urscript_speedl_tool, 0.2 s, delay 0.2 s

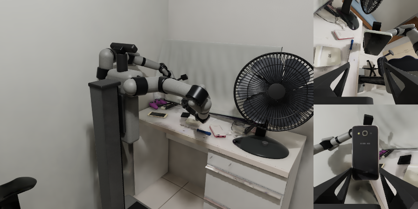R 193 518 1442, -46 -15 87, 63 63 44, 72. L 166 481 1560, 40 41 -82, -47 -68 -57, 88. Camera 715, 0 34 94, 100 0 0

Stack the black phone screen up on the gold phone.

speedl(in_tool([0.006, -0.008, 0.016, 0.00, 0.15, 0.12]), a=5) # right
rq_move(168) # right
speedl(in_tool([0.021, 0.014, 0.009, -0.13, 0.11, 0.00]), a=5) # left
rq_move(0) # left
